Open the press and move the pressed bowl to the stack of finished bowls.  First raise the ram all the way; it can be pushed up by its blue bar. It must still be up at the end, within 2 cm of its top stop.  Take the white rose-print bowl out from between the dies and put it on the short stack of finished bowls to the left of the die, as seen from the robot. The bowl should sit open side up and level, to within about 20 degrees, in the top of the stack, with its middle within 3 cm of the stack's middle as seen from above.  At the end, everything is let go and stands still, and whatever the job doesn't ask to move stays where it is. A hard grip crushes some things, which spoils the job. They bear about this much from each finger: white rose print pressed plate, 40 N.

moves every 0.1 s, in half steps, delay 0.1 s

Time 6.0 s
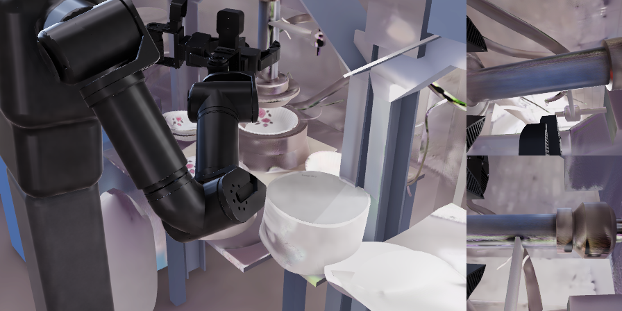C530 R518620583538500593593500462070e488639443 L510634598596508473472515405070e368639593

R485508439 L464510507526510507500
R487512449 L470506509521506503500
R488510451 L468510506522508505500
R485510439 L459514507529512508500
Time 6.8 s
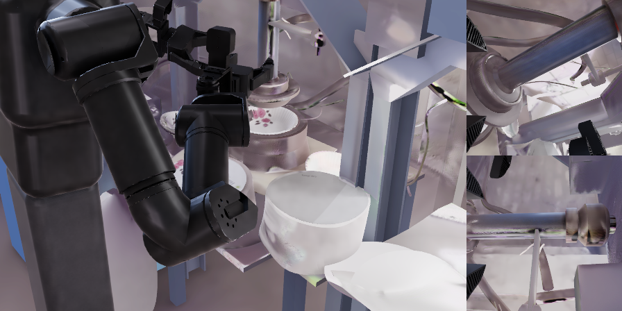C530 R513623566538501593593500462070e484634425 L498638601591526467459542419070e358628601

L472528504533512510500
L478530502534512509500
L481530500533514507500
L486536497531514508500
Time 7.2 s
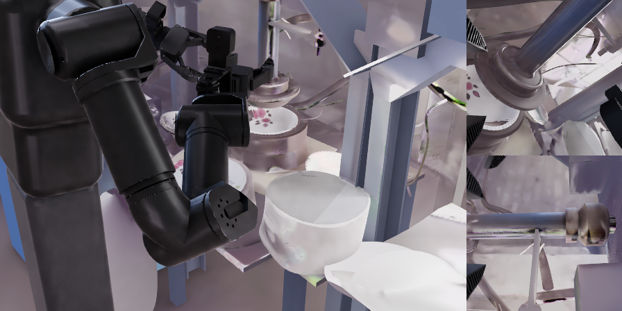C530 R513623566538501593593500462070e484634425 L493644602586539468450558436070e355621606

L490540499534512509500
L493540497534512509500
L497540495531514508500
L498540494531514508500
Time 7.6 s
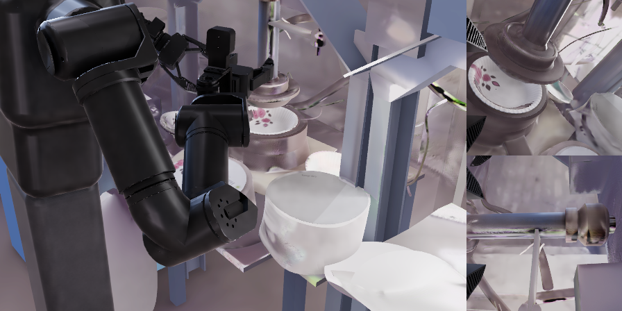C530 R513623566538500593593500462070e484634425 L491653602580553472440568457070e356617610

L498542497533512507500
L498542497533512507500
L498542494531512508500
L500536496529512508500
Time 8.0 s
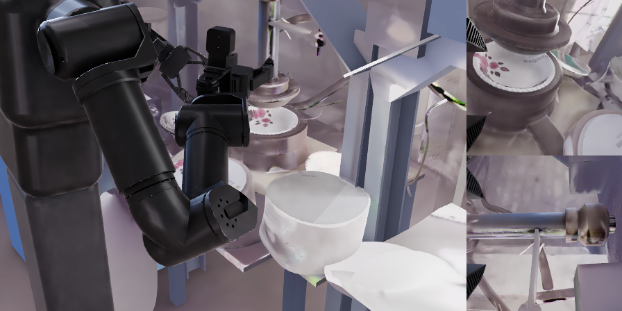C530 R513623566538500593593500462070e484634425 L490662601575563479433572480070e358616612

L500530496525510505500
L501524497519508504500
L500512496509504504500
L501508497508504502500
